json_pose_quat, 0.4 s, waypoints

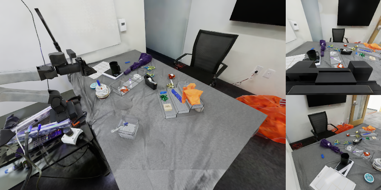R 291 31 232, 97 11 -20, 11 -99 0, 35. Camera 192 -728 610, 39 62 -67, 81 -58 -6
{"arm": {"position": [0.291, 0.031, 0.232], "rotation": [0.035, -0.774, -0.041, -0.631], "gripper": 0.035}}

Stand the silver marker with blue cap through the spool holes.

{"done": true}
